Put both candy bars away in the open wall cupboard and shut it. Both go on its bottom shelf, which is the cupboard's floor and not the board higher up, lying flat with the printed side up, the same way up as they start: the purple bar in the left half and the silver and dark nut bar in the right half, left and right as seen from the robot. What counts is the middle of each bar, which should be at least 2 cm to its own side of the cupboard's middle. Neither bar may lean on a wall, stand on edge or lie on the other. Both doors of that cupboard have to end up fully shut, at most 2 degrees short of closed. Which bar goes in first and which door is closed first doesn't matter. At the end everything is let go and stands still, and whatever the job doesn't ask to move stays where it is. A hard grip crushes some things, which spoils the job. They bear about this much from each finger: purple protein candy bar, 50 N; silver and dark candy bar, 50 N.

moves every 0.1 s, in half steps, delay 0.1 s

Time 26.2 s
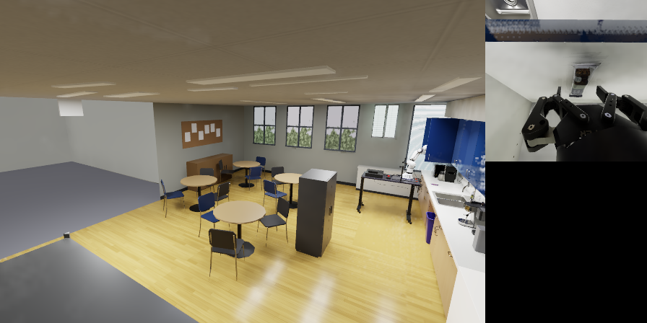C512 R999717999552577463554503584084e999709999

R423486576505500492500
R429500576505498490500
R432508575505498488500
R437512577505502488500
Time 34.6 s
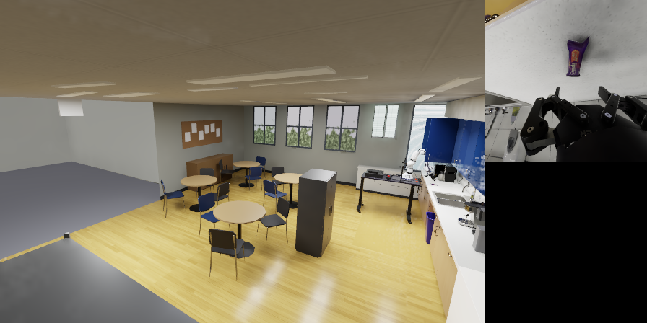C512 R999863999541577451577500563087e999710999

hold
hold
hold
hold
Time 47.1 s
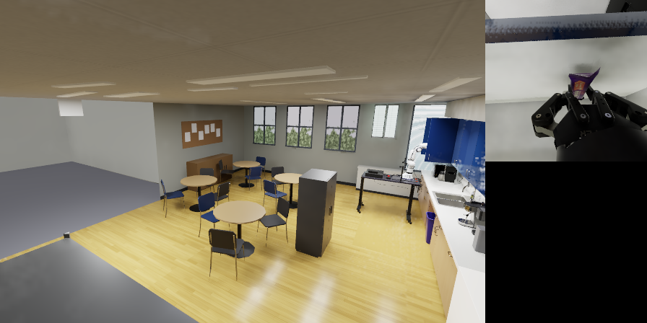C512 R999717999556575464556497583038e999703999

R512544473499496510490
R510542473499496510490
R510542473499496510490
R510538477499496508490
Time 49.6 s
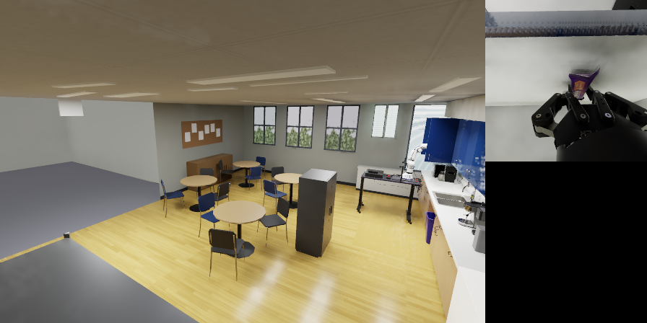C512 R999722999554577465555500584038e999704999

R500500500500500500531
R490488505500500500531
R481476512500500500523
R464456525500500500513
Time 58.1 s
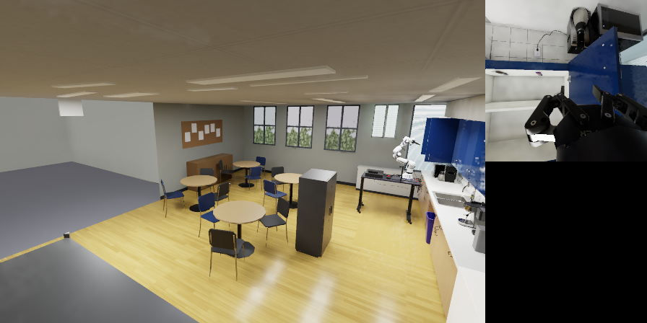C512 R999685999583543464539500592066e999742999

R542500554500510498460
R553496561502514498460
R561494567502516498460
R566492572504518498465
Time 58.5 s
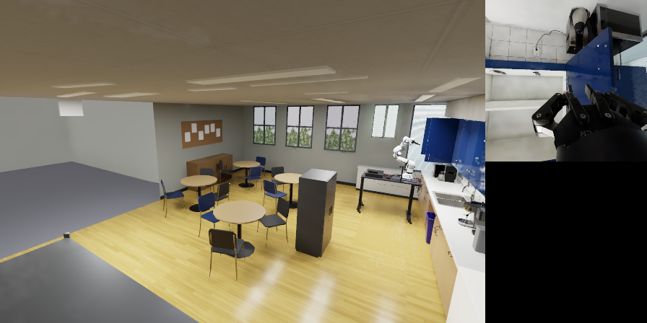C512 R999686999582542462541502591031e999740999

R568492576504518496474
R555492563504516496484
R555492563504516496493
R555492567504514498500
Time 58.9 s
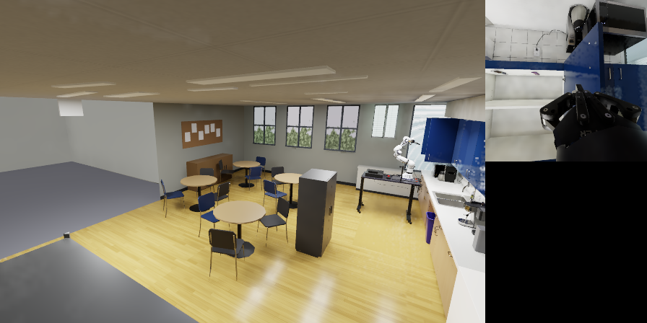C512 R999686999580542457547503588000e999735999

R558492575504514498500
R551490564504514498500
R553490559504512496500
R555490559506510497500
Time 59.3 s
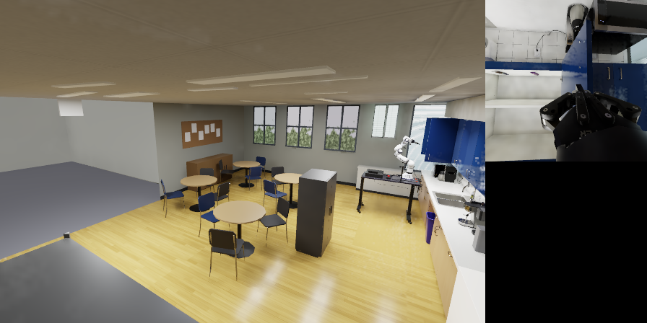C512 R999686999577542452551503586000e999732999

R559492561506508497500
R563494563506508497500
R567492560504506496500
R572492556504504498500
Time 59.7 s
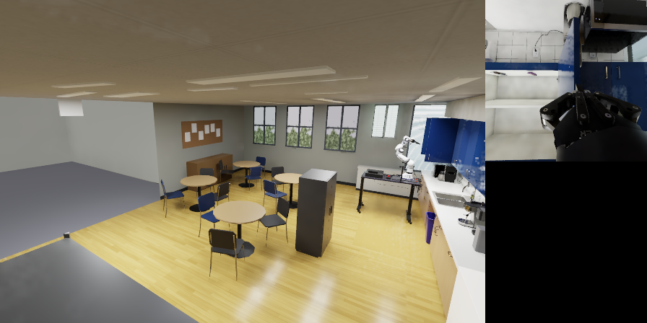C512 R999686999576542451554502584000e999730999

R575492534504504498500
R579494513504504498500e570488524
R573494486506504497500
R567494469504502496500
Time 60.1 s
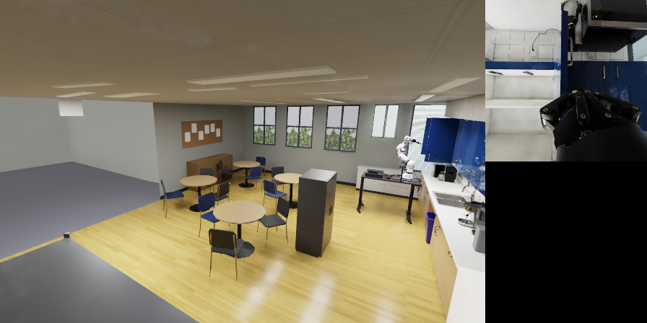C512 R999686999575543450555502584000e999728999

R552494460
R536496455
R512500449
R492500447
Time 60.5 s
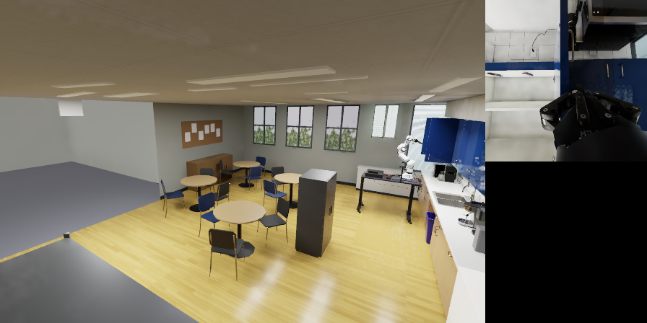C512 R999685999574544449556501583000e999726999

R472504446
R459504440
R452504430497500494500
R448502423495502494500
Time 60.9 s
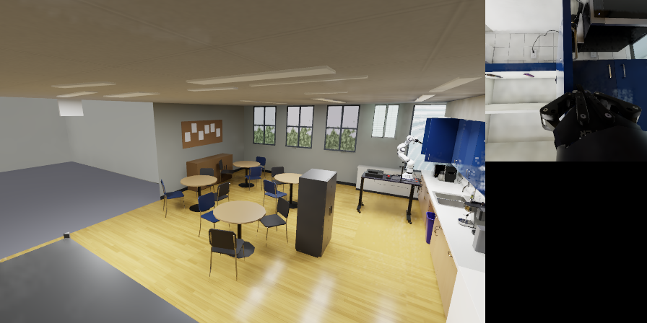C512 R999685999575546452554500584000e999725999

R449502417493504491500
R449502413493504491500
R451502412491504489500
R454502408491504489500
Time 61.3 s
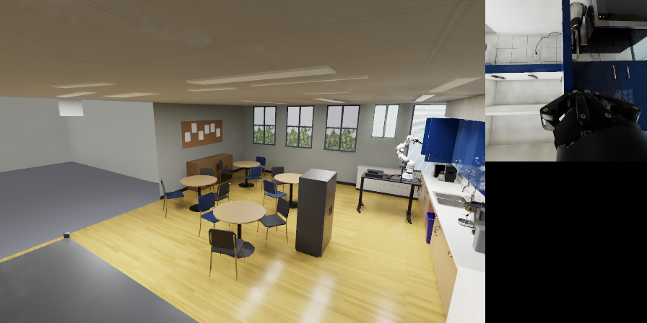C512 R999685999575547453554499584000e999727999

R454502402491504489500
R453502396491504491500
R451502390491504491500
R460502406493504491500
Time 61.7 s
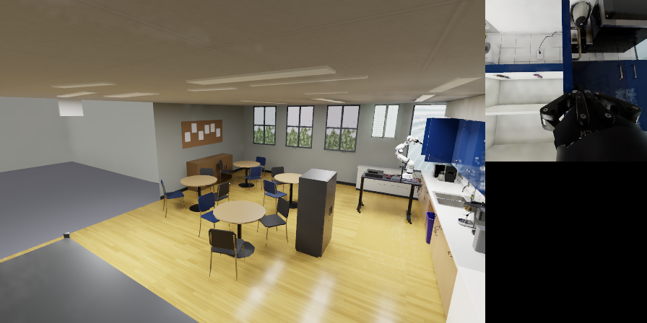C512 R999685999575547453554499584000e999730999

R464502405493504491500
R466502403493504491500
R467500395491504491500
R472502407491502491500
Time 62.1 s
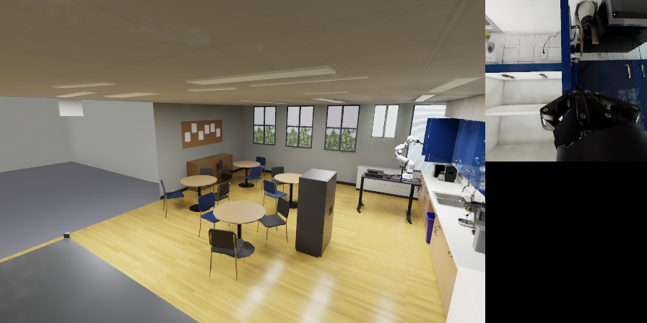C512 R999685999574547453554499584000e999732999

R473502409493502491500
R475504412493502491500e464538495
R478502408493502491500e466536495
R478502402493504491500
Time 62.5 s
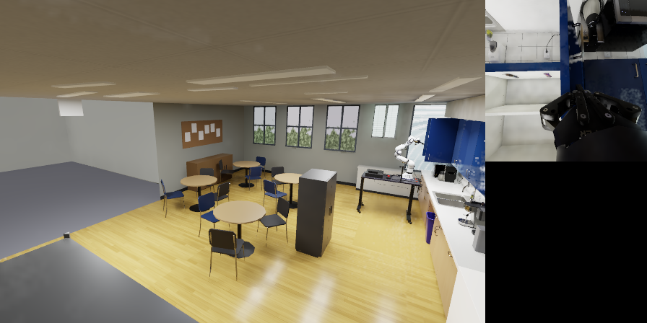C512 R999685999575547453554499584000e999734999

R480504400493504491500
R482504400493502491500
R486504402493502491500
R488504403493502493500
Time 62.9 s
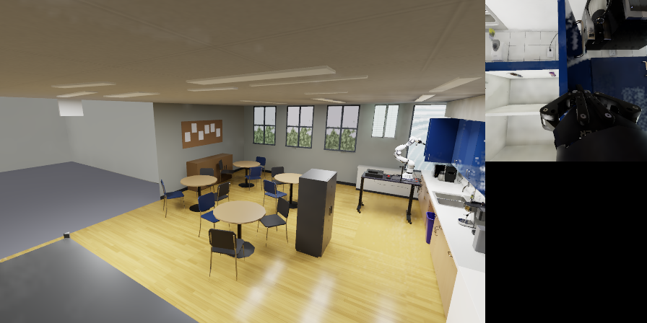C512 R999684999575546452554499584000e999735999

R490504405493502493500
R494504405493502493500
R498504405493500493500
R500504406493500493500
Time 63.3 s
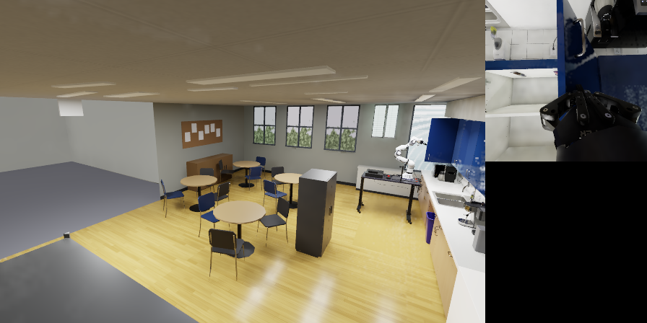C512 R999684999575546452555499584000e999735999

R504504408493500493500
R508504408494500496500
R514504411494500496500
R520504411494500496500
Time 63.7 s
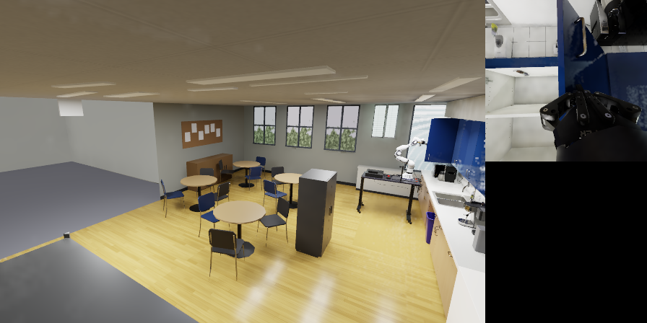C512 R999684999575545452555499584000e999734999

R523504412494500496500
R527504412494500496500
R531502414494500496500
R533502414494500496500
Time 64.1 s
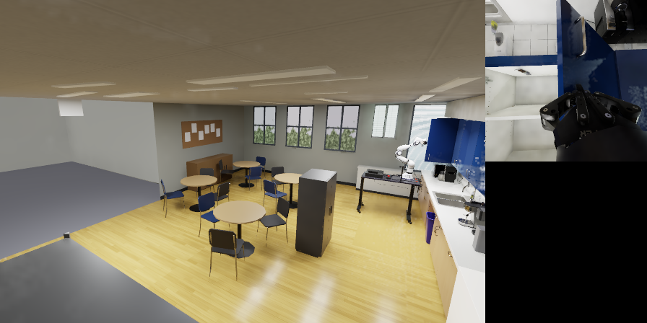C512 R999685999575545452555498584000e999731999

R535502415492500497500
R537502417492500497500
R539502417494500498500
R541500419494500496500
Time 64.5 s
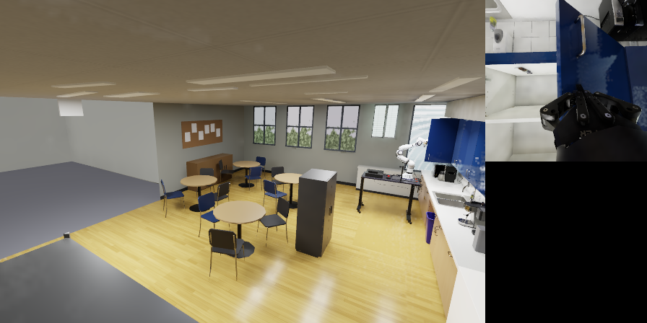C512 R999685999575545452555499584000e999726999

R543496419494502496500
R545494421494502498500
R549492424494502498500
R551488424492500497500
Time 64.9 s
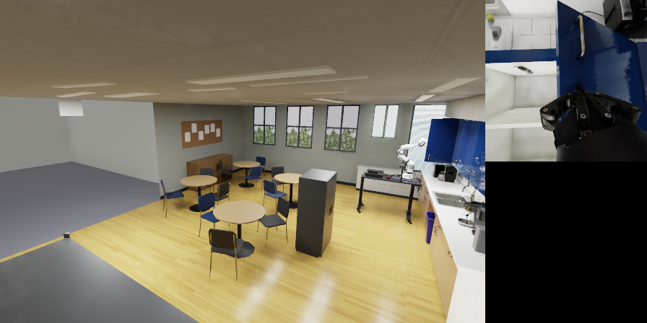C512 R999686999575545452555498584000e999720999

R555486424492500497500
R557486424494500498500
R558486427494502498500
R560486429494500498500
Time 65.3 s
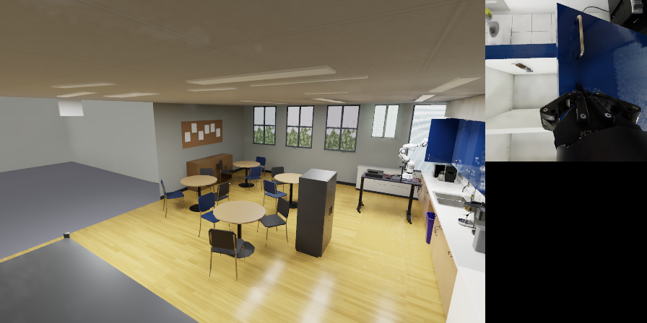C512 R999687999575545452555499584000e999715999

R564486433494500496500
R566486435494500496500
R565486441494500496500
R560486449494500498500
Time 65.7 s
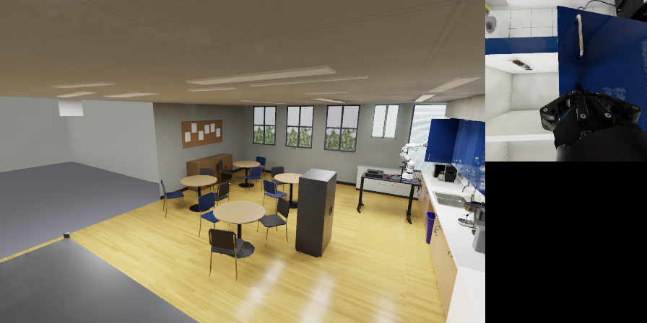C512 R999687999575545451555499583000e999709999

R545486464494498498500
R539484471494498496500
R534482477494498496500
R525484484494498496500
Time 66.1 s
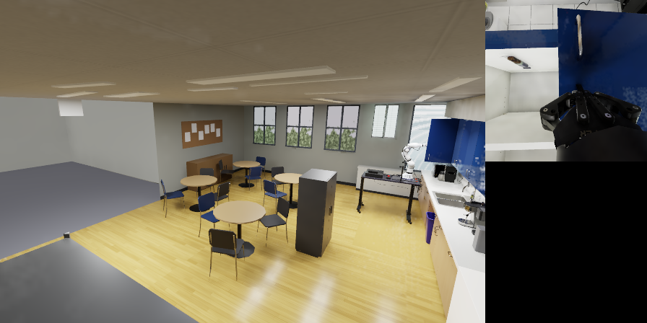C512 R999687999574545451555499583000e999705999

R525484484494498496500
R523484486494498496500
R519486488494498496500
R519486490494498496500
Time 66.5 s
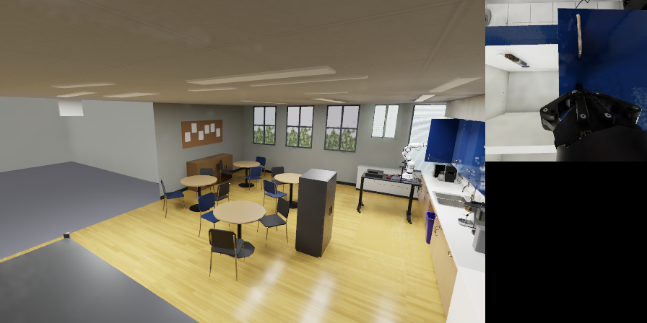C512 R999687999574545451555500583000e999704999

R519486490497498494500
R519486490497498494500
R517486489497498494500
R515488491496498496500
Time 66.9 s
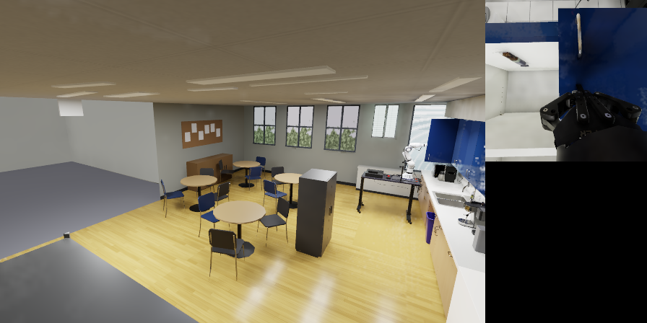C512 R999687999574545451555500583000e999703999

R515488493496498496500
R510488497496498496500
R508488499497498494500
R508488499497498494500
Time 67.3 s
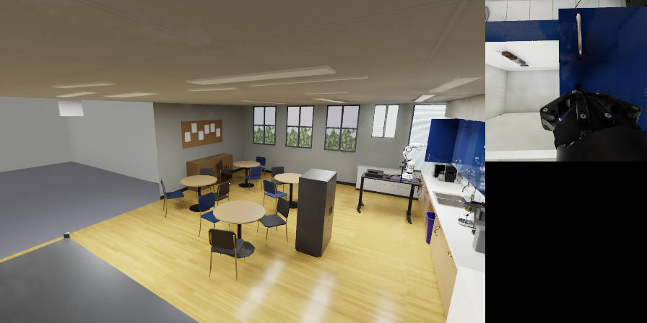C512 R999687999574545451555500583000e999703999

R508488499497498494500
R508488499497498494500
R508488499496498496500
R508488499494498496500
R508488499494498496500
R486488497497500494500
R462488495497500494500
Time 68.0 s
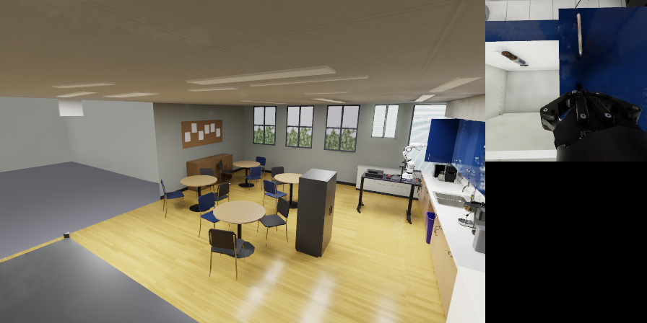C512 R999687999574545451555500583000e999703999

R438488493497500494500
R418492495
R407500502498500498500
R403510510
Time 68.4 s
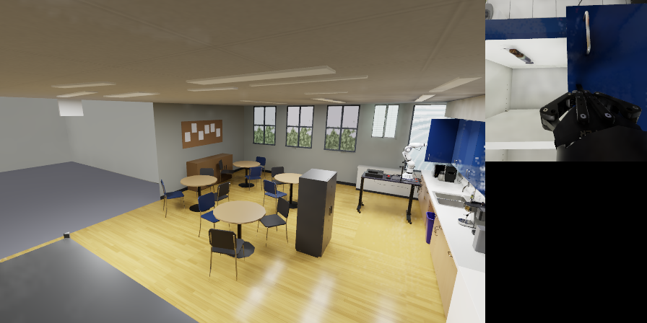C512 R999683999575543449557500583000e999704999

R400516516
R400520516500500500500
R400520516
R400522516
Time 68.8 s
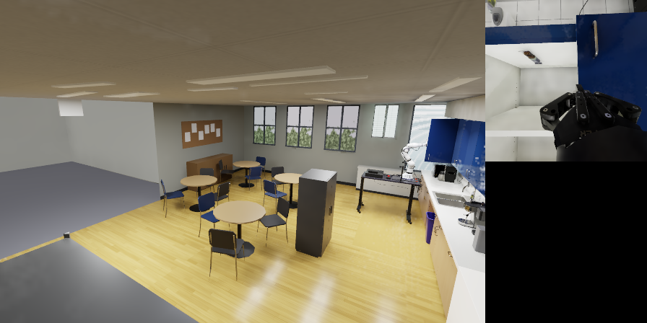C512 R999682999574542448557500582000e999707999

R401522514502500502500
R401522512
R401522512500502502500
R403522512
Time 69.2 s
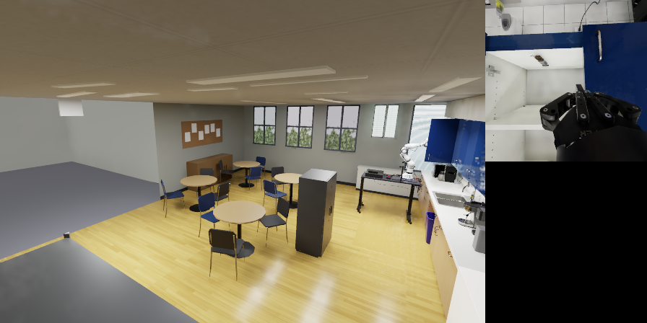C512 R999682999574542447558500581000e999712999

R403522510
R401522508500504502500
R401522506
R401522506
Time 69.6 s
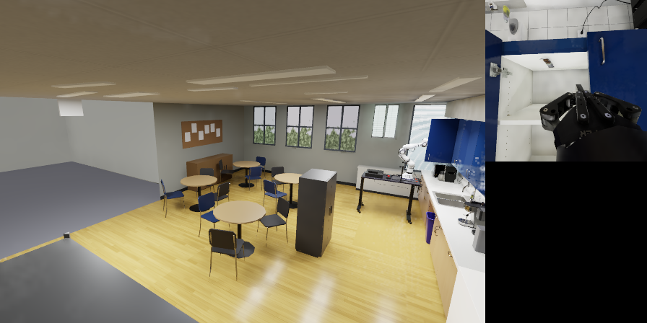C512 R999682999574542447559499581000e999716999

R403522506498504502500
R403522506
R403524506498504502500
R403524504
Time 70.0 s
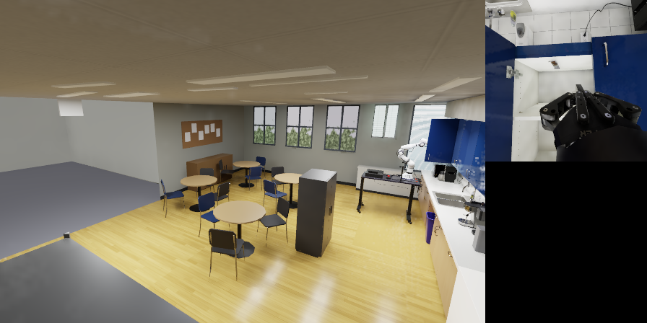C512 R999682999573542446560499580000e999721999

R405524504498506502500
R405522504498506502500
R407522504498506502500
R407522504498506504500
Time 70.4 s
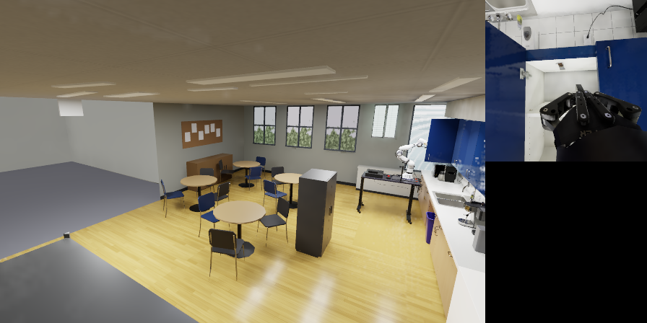C512 R999682999572542445561498579000e999727999

R407524504498504504500
R407522504498504504500
R407520502
R407518502498506502500
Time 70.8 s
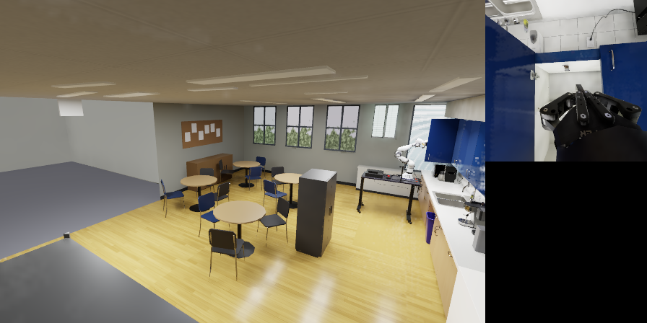C512 R999683999571542444562499578000e999732999

R407516502498506502500e481542531
R408514500498506502500
R408512500498506504500
R408510500500506504500
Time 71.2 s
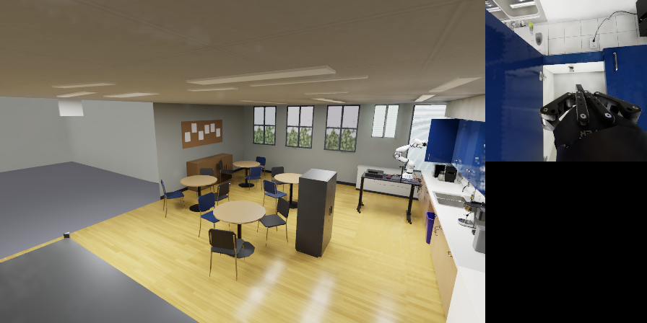C512 R999684999570541442564499577000e999736999

R410510500
R410510498
R410510498498504504500
R408510498
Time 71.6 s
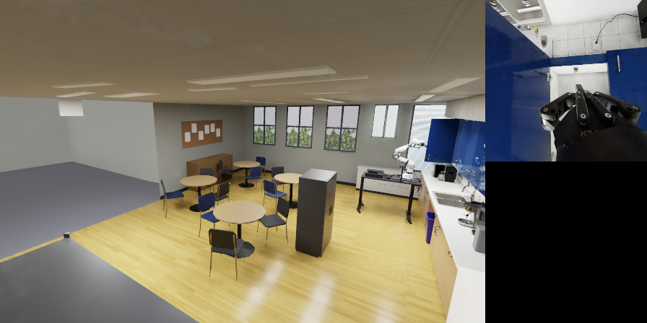C512 R999684999570542442565499576000e999740999

R408510498498506502500
R410510500500506502500
R410512500500506504500
R410512500500504504500
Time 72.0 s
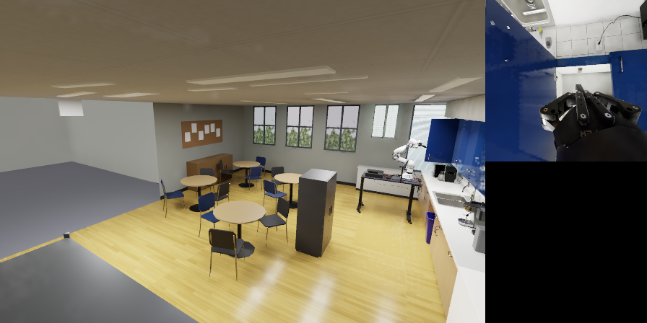C512 R999683999569541440566499575000e999743999

R410510498500504504500
R412510497
R436510499
R442510501500504504500
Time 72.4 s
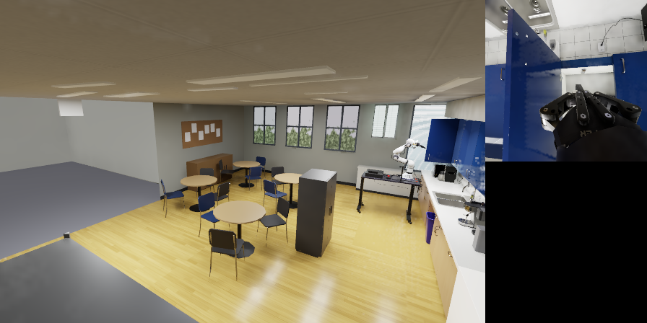C512 R999684999568542440567499574000e999744999

R448510502
R448512502
R458512500
R462512501
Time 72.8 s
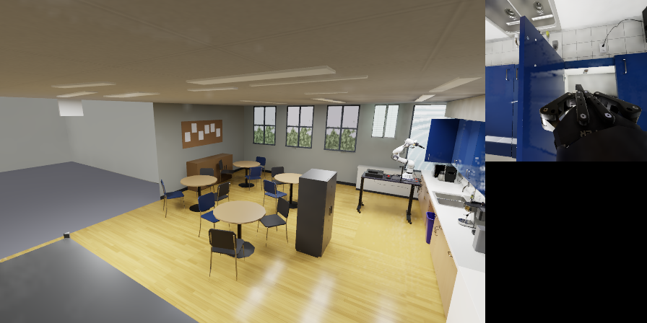C512 R999683999567542439567499574000e999745999

R466512501
R468510503
R470510503
R472510504
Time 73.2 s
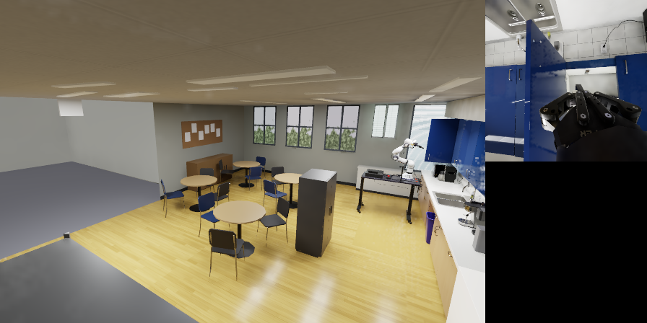C512 R999684999567542439568499574000e999745999

R472510502498502502500
R474512502
R480512502
R484512505e498510506
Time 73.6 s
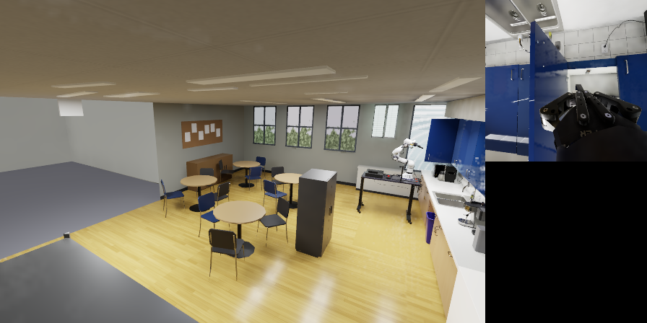C512 R999683999567542438568499573000e999746999

R490512505
R492512505
R494512505
R494512505
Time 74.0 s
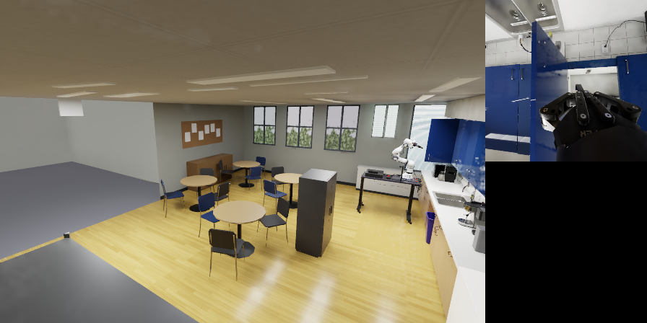C512 R999683999567541438568500573000e999746999

R494510505
R494510505
R496508504
R500506502
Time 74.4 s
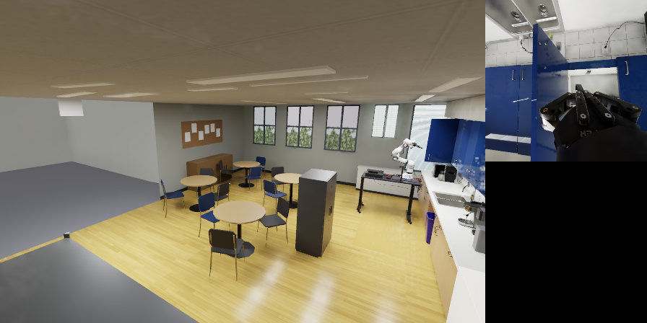C512 R999684999566542438568500573000e999746999

R504504500
R506504501
R504502500
hold
